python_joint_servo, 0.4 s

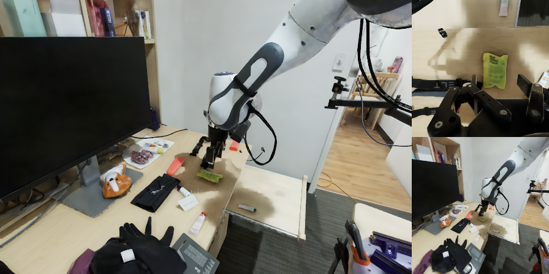R joints -30 41 11 -106 -14 149 -19, 608 -214 81, 3 -2 -100, -18 98 -3, 77. Camera 267 386 550, 48 -74 -46, -82 -57 5
arm.servo_j([-0.519, 0.721, 0.185, -1.848, -0.253, 2.598, -0.334])
arm.gripper.move(0.077)

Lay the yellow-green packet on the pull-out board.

arm.servo_j([-0.513, 0.756, 0.204, -1.769, -0.229, 2.521, -0.335])
